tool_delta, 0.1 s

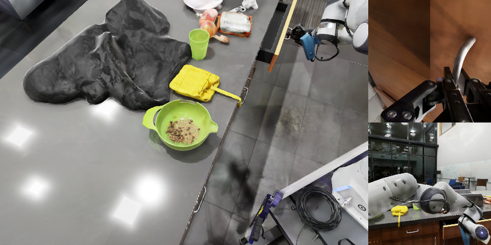R 575 868 1082, -51 53 68, -53 -81 25, 10. Camera 763, -1 86 52, 100 1 0

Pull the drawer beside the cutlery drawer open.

R468447430499498500490
